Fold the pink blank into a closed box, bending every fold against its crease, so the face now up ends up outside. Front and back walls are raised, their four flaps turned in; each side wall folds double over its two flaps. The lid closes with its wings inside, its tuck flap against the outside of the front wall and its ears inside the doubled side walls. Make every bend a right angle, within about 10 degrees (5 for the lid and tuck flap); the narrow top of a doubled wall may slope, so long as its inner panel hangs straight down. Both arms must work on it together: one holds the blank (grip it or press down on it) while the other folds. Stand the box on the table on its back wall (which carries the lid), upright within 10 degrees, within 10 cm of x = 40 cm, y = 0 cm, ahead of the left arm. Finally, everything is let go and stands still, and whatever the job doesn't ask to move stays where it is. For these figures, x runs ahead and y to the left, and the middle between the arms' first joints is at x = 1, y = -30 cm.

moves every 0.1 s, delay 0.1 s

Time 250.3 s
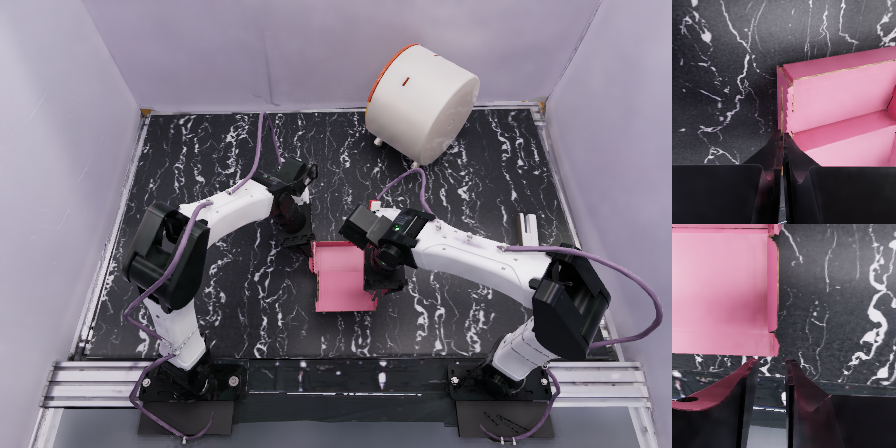C559 R519715346495596527600505503021 L483729373528595514596472501001

hold
R500508497502501501500
R500513494505501503500
R500512494505501503500
R496508498504502504500
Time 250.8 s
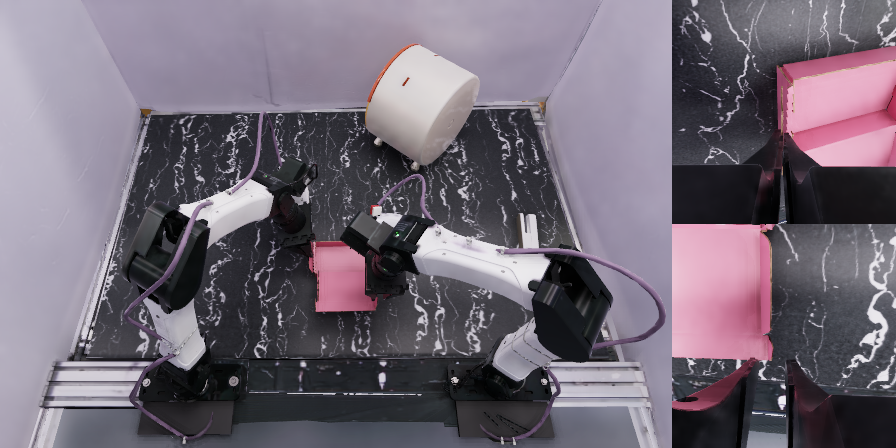C559 R521719343495596528600504503021 L483729373528595514596472501001

R493505503504502504500
R494505503502502503500
R496507500
R496507500
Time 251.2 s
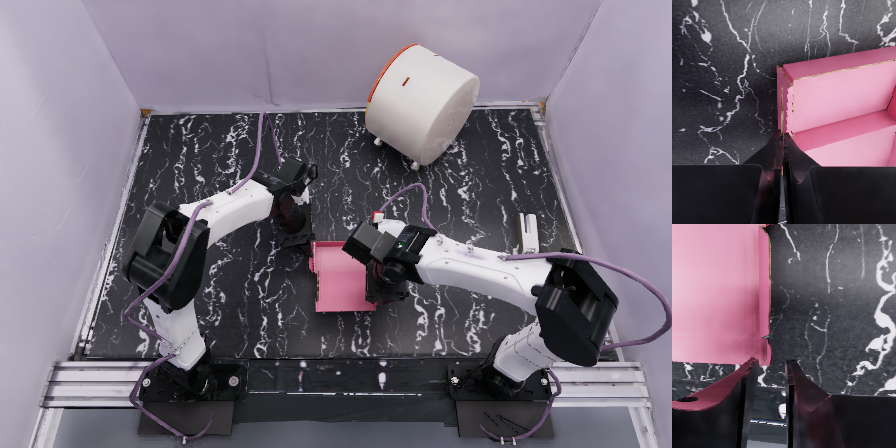C559 R520720344493595531600507502021 L483729373528595514596472501001

R496509499
R497510498501500499500
R497510498
R497508499
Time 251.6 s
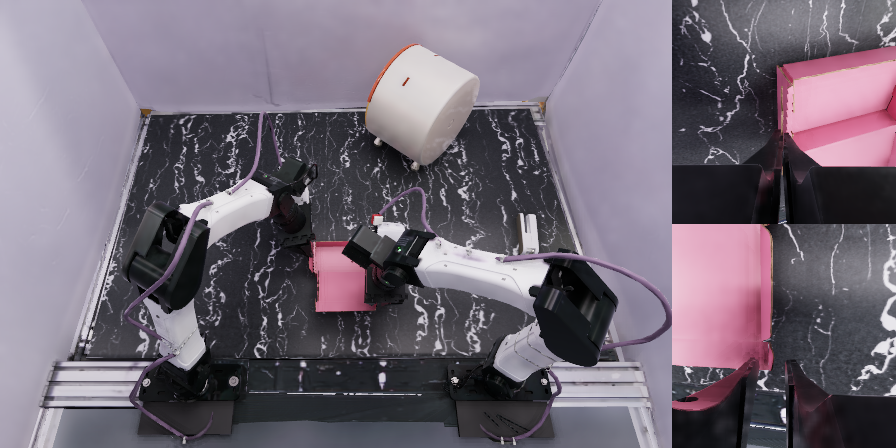C559 R519722343492595532600507503021 L483729373528595514596472501001

R499507500
R499506501
R500506501
R500506500
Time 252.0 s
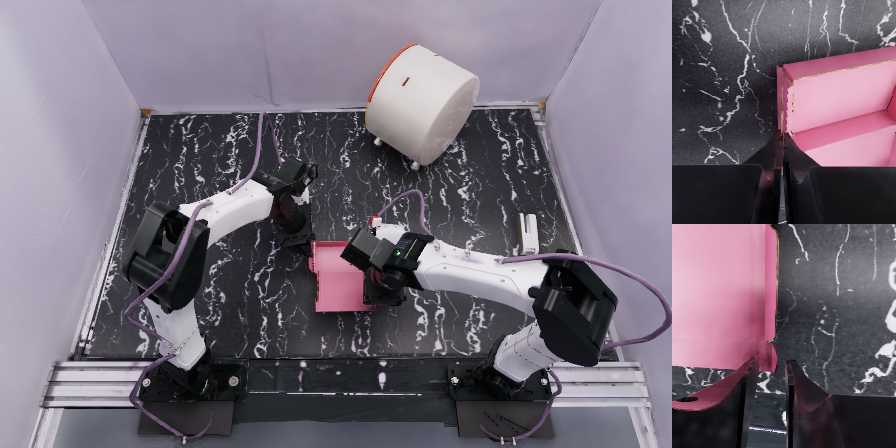C559 R518723343492594532600508503021 L483729373528595514596472501001

R501506500
R501505500
R501504500
R500502500
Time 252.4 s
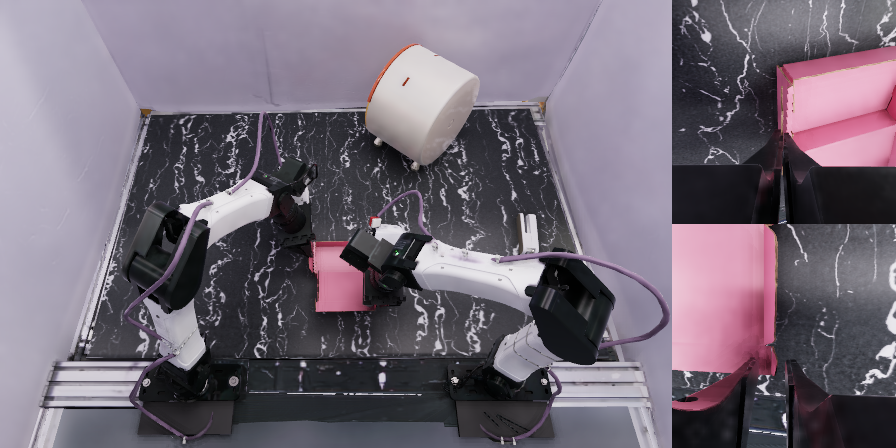C559 R518724343493595532600507502021 L483729373528595514596472501001

hold
hold
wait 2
R499499500500499497495
R498499501500498494495
